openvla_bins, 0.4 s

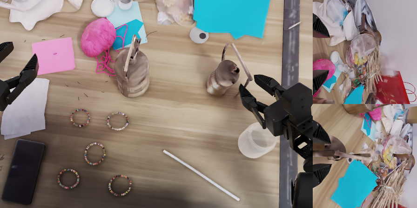R 225 -45 864, -43 -58 70, 85 -52 9, 36. L -304 -117 825, 41 -76 51, 90 44 -6, 58. Camera 974, 0 -30 -96

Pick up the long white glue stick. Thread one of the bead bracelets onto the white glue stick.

132 140 119 121 133 123 97 155 166 142 128 115 157 66
